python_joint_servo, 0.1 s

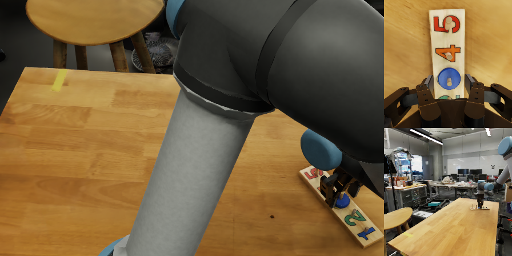R joints -225 -67 121 -145 -90 -78, 445 -255 36, 0 0 -100, 55 -84 0, 49. Camera -194 -3 865, 69 7 -72, 10 -99 0
arm.servo_j([-3.925, -1.164, 2.117, -2.522, -1.571, -1.366])
arm.gripper.move(0.049)

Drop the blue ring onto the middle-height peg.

arm.servo_j([-3.925, -1.258, 2.089, -2.400, -1.571, -1.366])
arm.gripper.move(0.085)
